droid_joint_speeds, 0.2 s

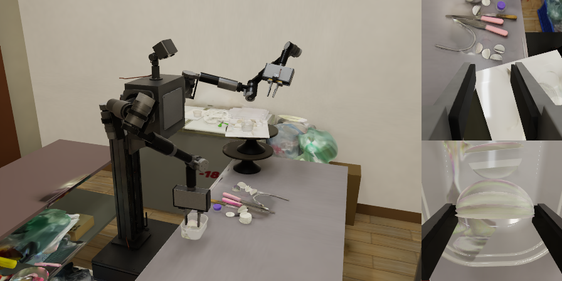R joints 11 49 -42 -107 88 54 -28, 358 -397 57, 1 0 -100, 100 4 1, 49. L joints -166 -72 119 -66 94 -118 -135, 539 264 488, -16 -57 -80, -99 7 14, 22. Camera 910 -1675 941, -32 88 -34, 94 34 0

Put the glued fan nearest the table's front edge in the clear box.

[-0.10, 0.02, -0.02, 0.07, -0.06, -0.06, -0.01, 0.42, 0.00, 0.00, 0.00, 0.00, 0.00, 0.00, 0.00, 0.73]
